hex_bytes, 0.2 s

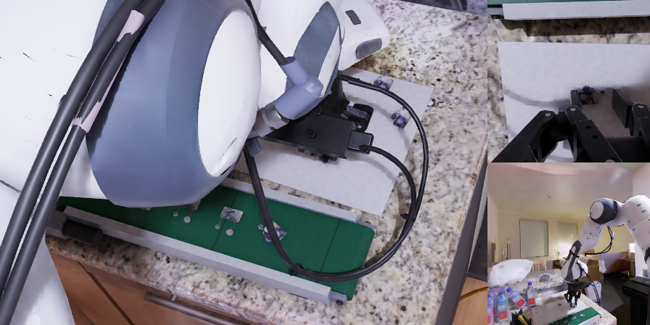R -42 833 535, 0 100 -1, -92 0 39, 39. Camera 863, -14 84 52, 99 16 0

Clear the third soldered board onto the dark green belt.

8058038168008008008FB
